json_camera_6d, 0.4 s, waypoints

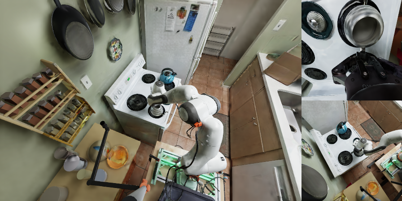R 8 23 1186, -17 46 87, -60 66 -47, 25. Camera 1093, 0 -57 -82
{"arm": {"position": [0.008, 0.023, 1.186], "rotation": [0.784, 0.599, -0.161, -0.595, 0.655, -0.465], "gripper": 0.025}}

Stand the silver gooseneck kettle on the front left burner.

{"arm": {"position": [0.007, 0.016, 1.190], "rotation": [0.787, 0.597, -0.156, -0.593, 0.660, -0.462], "gripper": 0.000}}
